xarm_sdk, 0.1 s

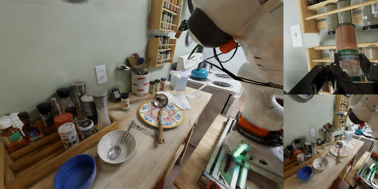R 554 -303 491, 91 -33 -23, 37 92 12, 40. Camera 88 565 407, 63 -63 -46, -69 -72 4
arm.set_servo_cartesian([553.9, -302.8, 491.0, 152.6, 74.7, 131.8])
arm.set_gripper_position(383)

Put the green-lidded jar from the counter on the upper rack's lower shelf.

arm.set_servo_cartesian([593.6, -357.4, 543.4, 139.3, 76.2, 123.1])
arm.set_gripper_position(4)
